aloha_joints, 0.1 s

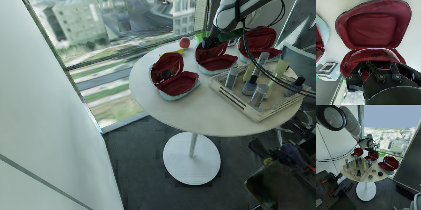R joints -12 52 9 -79 -12 149 7, 817 -65 78, 33 -2 -95, 8 100 1, 55. Camera 146 562 500, 67 -26 -70, -43 -90 -8
[-0.210, 0.911, 0.164, -1.375, -0.203, 2.602, 0.130, 0.62]

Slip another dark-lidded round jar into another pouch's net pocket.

[-0.211, 0.921, 0.165, -1.359, -0.205, 2.600, 0.129, 0.17]
